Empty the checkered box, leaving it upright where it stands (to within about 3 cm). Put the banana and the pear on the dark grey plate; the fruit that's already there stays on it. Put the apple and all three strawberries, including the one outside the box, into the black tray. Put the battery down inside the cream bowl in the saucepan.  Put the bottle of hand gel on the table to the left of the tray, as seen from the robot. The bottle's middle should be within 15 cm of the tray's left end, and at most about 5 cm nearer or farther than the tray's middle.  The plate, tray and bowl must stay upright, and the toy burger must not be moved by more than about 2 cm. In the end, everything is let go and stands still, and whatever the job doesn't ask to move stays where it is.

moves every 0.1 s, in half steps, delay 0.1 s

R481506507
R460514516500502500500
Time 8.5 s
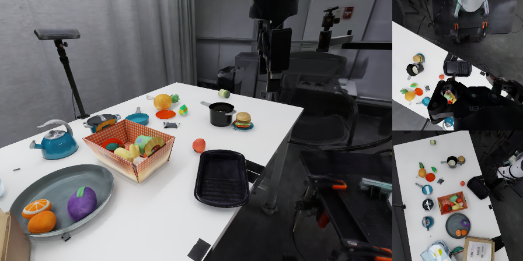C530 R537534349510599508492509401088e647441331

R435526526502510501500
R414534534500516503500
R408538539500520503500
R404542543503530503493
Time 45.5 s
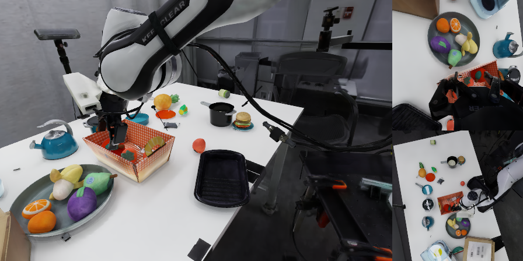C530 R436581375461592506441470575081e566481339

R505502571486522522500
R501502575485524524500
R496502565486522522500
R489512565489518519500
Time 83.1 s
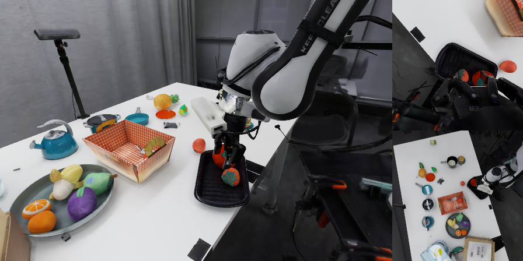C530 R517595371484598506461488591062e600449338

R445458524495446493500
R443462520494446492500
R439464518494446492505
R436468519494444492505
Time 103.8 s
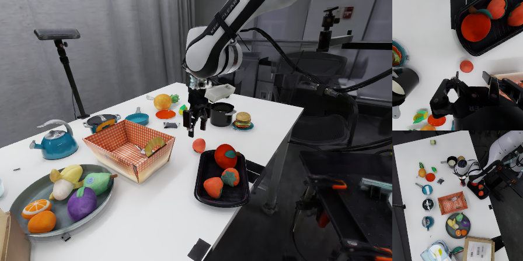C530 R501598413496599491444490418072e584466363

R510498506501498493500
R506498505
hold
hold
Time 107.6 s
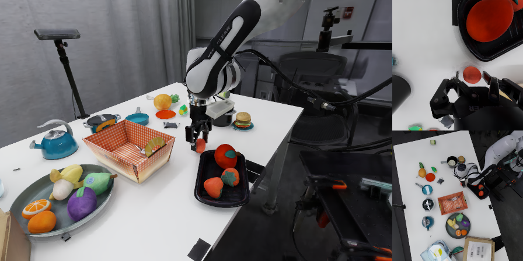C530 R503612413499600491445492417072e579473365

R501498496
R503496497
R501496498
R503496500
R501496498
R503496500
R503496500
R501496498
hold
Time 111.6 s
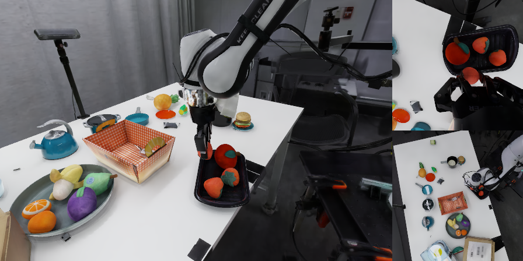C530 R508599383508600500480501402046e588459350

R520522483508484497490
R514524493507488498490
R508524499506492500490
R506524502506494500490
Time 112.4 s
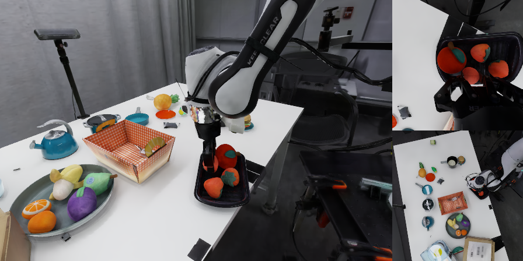C530 R512608379509600502487503401046e585460349

R500516503506496500490
R500516503
R500510503
R499504504
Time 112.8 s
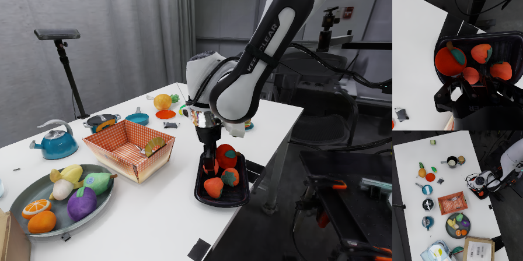C530 R513611378509600502488503401046e584462350

R498498506
R498496506
R499496504503500500517
R499496504503502500517
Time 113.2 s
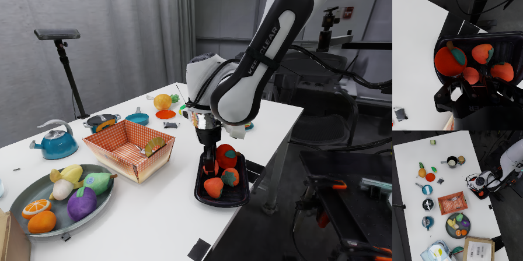C530 R513611379509600503489504401046e584462350

R499496504503502500517
R499496504503502500509
R500496503
R499496502
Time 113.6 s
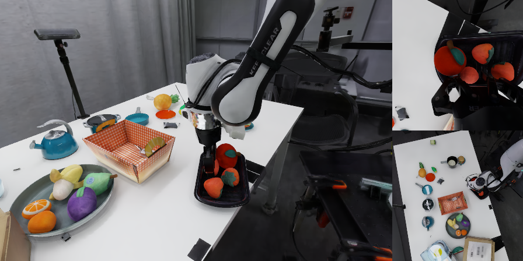C530 R513611379509599504489505401063e583462350

R499496502
hold
hold
hold
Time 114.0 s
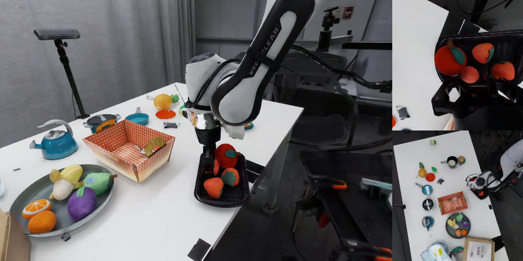C530 R512611379509599505488506401063e584462349

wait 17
R500474500
R496450499
R476412500
R456382504
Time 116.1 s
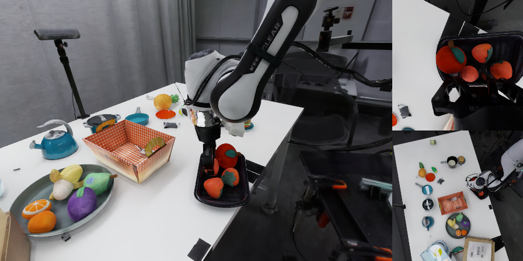C530 R512608379510599505488506401063e585460349

R426372509503500503500
R400374514507502504500
R393404516511504502492
R395432520514504502492
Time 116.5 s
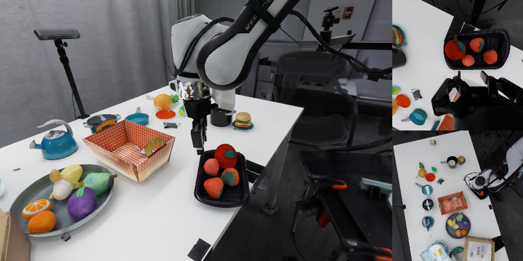C530 R503588380509599506488508401062e590456346

R399456521516504500495
R419482523513504501500
R415492524511504499494
R408496529513504501494
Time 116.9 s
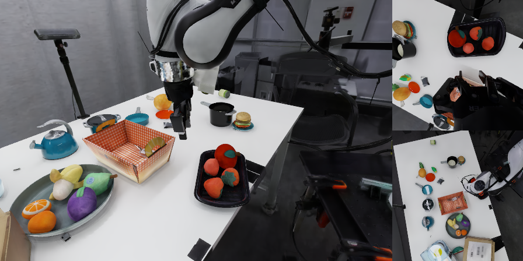C530 R492578381507599513485514402054e589457345

R397490530513504501500
R411496526511504499500
R407498525513504501495
R400498527513504501495
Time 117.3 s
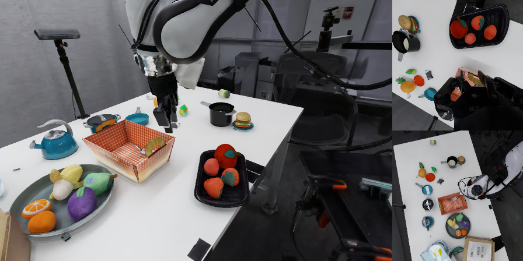C530 R481574384507598518483519403048e583461345

R392496530514504502500
R405502526513504501500
R401508528513504501500
R397514530513504501500
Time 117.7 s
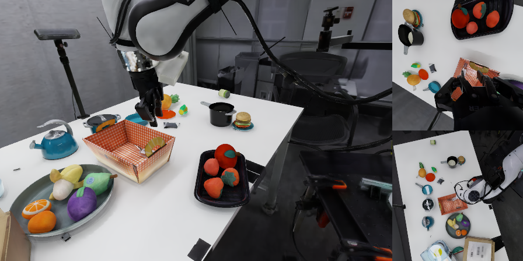C530 R470570386506597523481524405044e577468344

R388516535516504500500
R404520531513502501500
R418552530510502501500
R433582532510502501500
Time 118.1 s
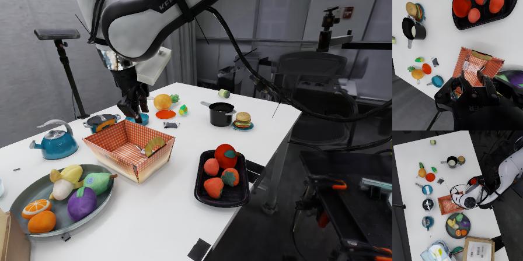C530 R459569389506596528479529407044e569477345

R444600534510502501500
R458610533508502499500
R467608529
R472596526
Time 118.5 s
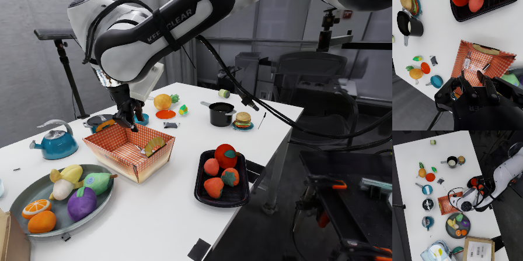C530 R455579393508595531477532408044e563487345

R473582522
R474570520500496506500
R476552516500496506500
R477546517500498506500
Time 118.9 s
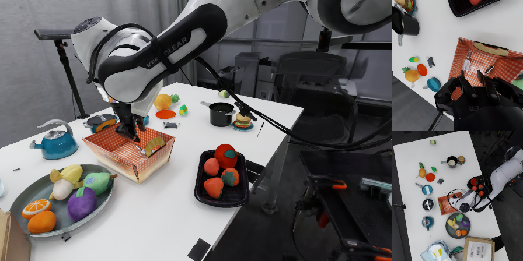C530 R454588394509594532478534409044e561493346

R478544516500498506500
R480546517499498507500
R480548517499498507500
R480550517499498507500
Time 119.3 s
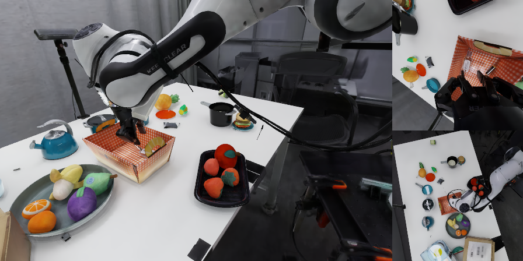C530 R454591395509594533478534409044e560495346

R483550517500498506500
R481548515500498506500
R483542514500498506500
R481534513500498506500
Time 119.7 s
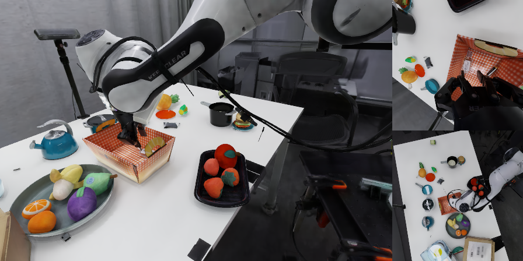C530 R454594395509594533477534409044e560496347

R481530513500498506500
R481528513499496504500
R481528513499496504500
R485526511
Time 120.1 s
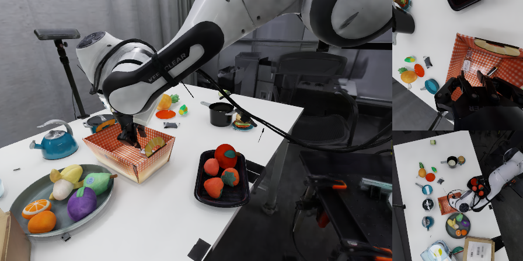C530 R453595396508594533477534409044e559497347

R488520508
R493510502
R494502498
R497496495
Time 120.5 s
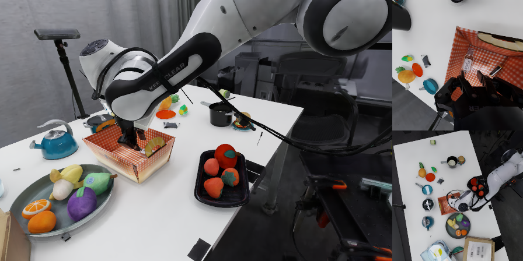C530 R452599398507594533477534409044e559501348

R500494494
R504496495
R507498498
R508498499
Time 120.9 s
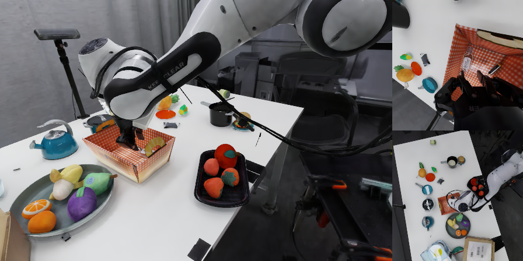C530 R451598397506594533478533408044e559501348

R508498499
R507498498
R507498498
R507498498
R507498498
R507498498
R507498498
R507498498
R504498498
R504496498
R501496498
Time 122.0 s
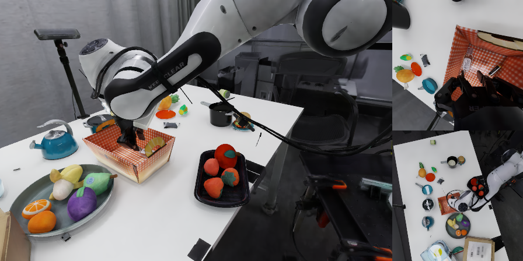C530 R451598397506594533478533408044e559501348

hold
hold
hold
hold
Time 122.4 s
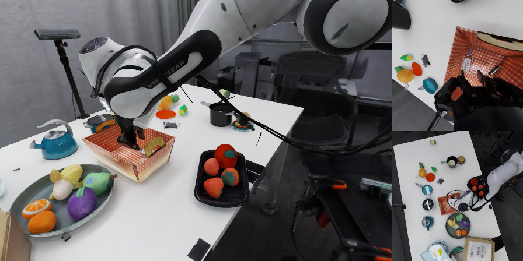C530 R451598397507594532478533408044e559500348

hold
R502520507
R502538513
R501538514
R497544519
R490546521
R487546521503498505500
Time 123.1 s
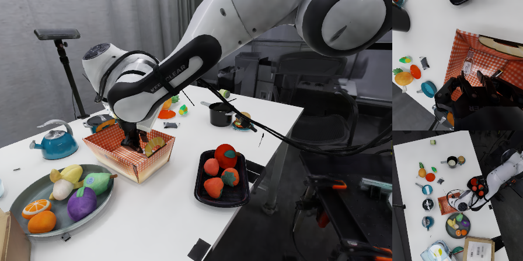C530 R454602398509594532478533408044e559501349

R483544520503498505500
R481540518503498505500
R479536518503498505500
R476532519503498508500
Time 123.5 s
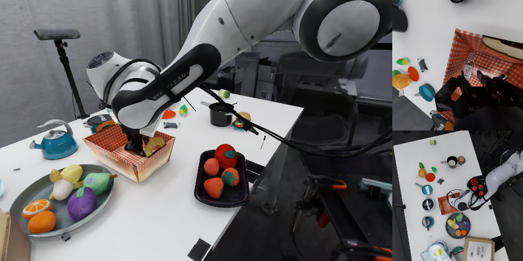C530 R456606399510594532479533408044e558503349

R473530522503498508500
R473530522503498508500
R473524519503498508500
R473520516503498508500
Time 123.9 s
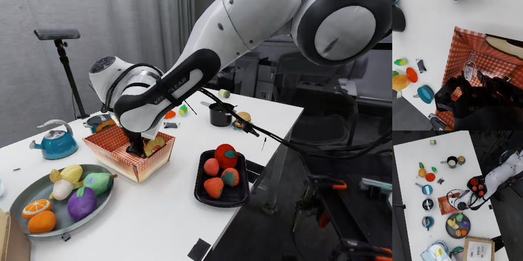C530 R456609400510594532479533408044e558504350

R471516515503498508500
R473514513503498508500
R473514513503498508500
R473514513503498508500
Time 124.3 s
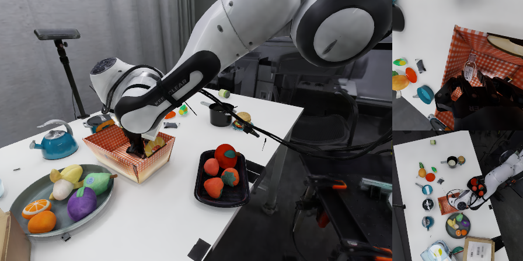C530 R456609400510594532479533408044e558505350

R477512514503498505500
R482510511
R489504506
R495500503
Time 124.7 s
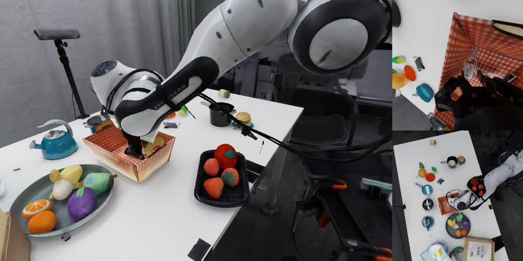C530 R453611401507594533479534408044e557508350

hold
hold
hold
hold
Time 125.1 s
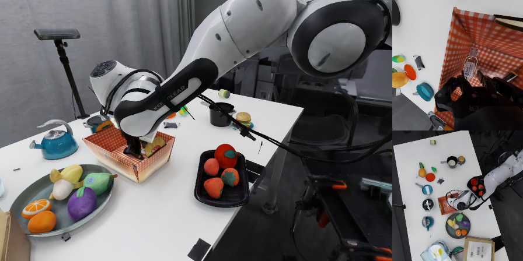C530 R452611402507594533479534408044e557509350

R503500500500500500460
R503500500500500500460
R503500500500500500461
R501500496500500500469
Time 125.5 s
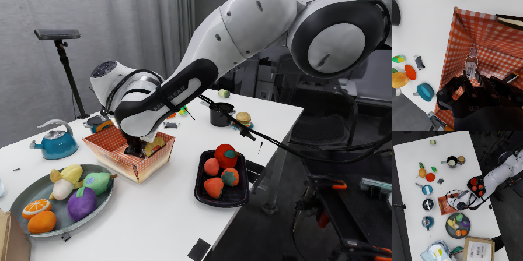C530 R452611402507594533479534408031e557509350

R501500496500500500470
R501500496500500500470
hold
hold
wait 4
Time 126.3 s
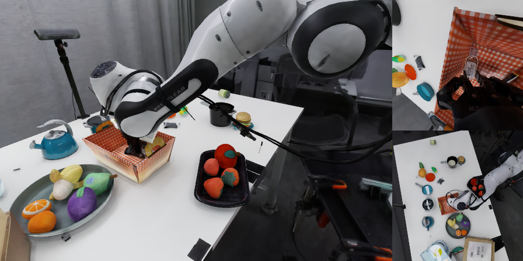C530 R452611402507594534479534409031e557509350

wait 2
R503476497
R501454496
R501416493
R504380493
R508348491
R516330490498502493490
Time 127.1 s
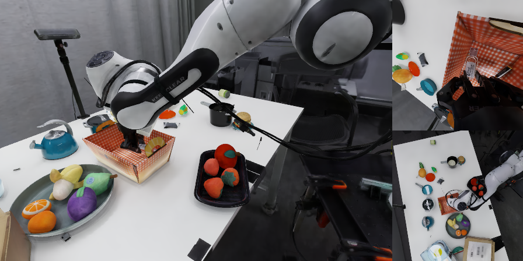C530 R450602401504594534478534409031e558504349

R523322486497502492490
R526324483497504492490
R544350453495508493490
R560376422494512495490
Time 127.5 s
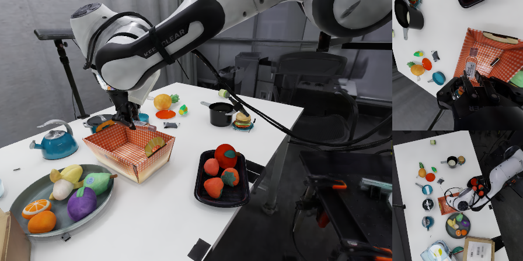C530 R450578400504594535477535409031e561493347

R573420404494512495490
R582454397494514495490
R587476400495516496490
R573486428497514497490
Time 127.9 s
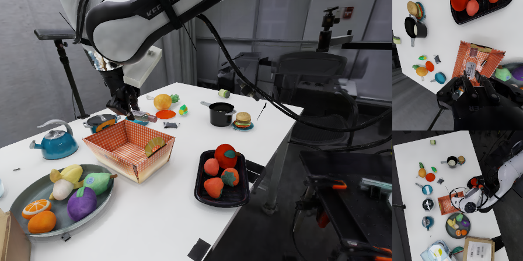C530 R455566387506594533474533409031e567480342

R568490437498512499490
R564492439500512500490
R565494432499512502490
R553492442500510503490
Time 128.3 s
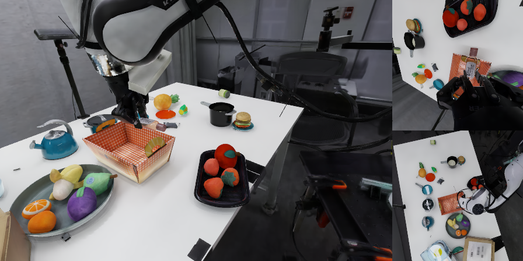C530 R464568376509595531469532410031e572472338

R553494440500510503490
R554496438500510503490
R558500431500512503490
R546496444503508503490
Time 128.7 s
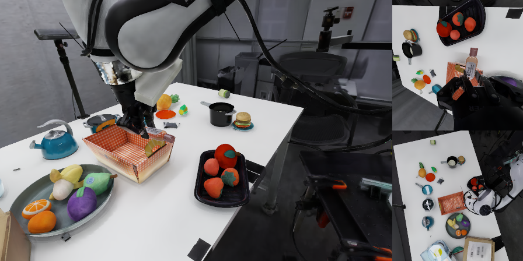C530 R470570366510595529465531412031e576467335

R546502442502508504490
R544508440502510504490
R549516434502510504490
R539510449503508503490
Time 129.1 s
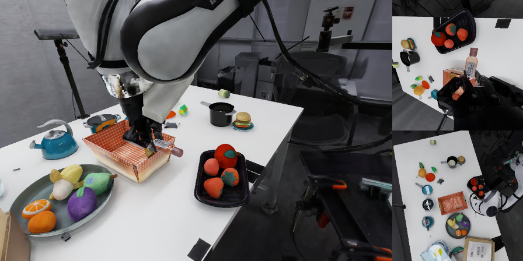C530 R477573356511595528461530413031e580463332

R538518451503508503490
R536526452502510504490
R538536451502510504490
R530528460502508504490
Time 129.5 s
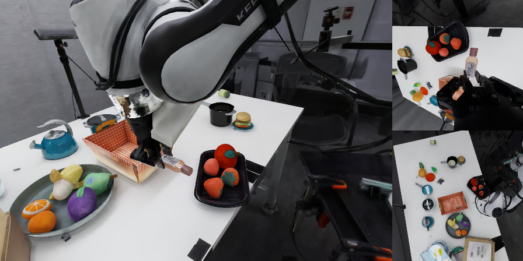C530 R483579347512595528457530415031e582461329

R526536464502506504490
R522542466502506504490
R522554466503506503490
R514544475
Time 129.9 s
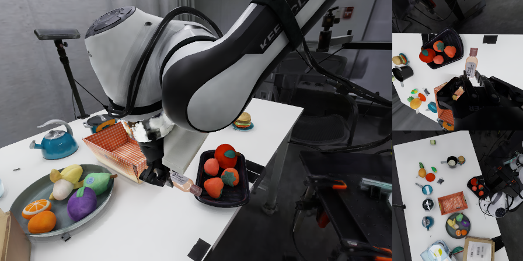C530 R488588341512596526454529416031e582461328

R507556480
R500562484
R498566487
R495556490
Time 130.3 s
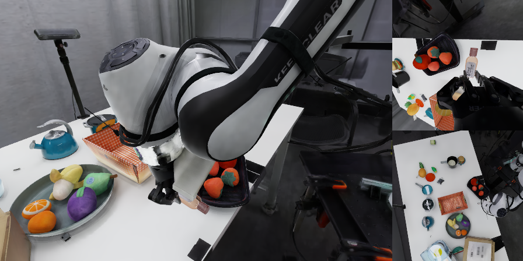C530 R492597337513596526453529417031e580463326

R491548492
R487538494
R486530495
R484524497
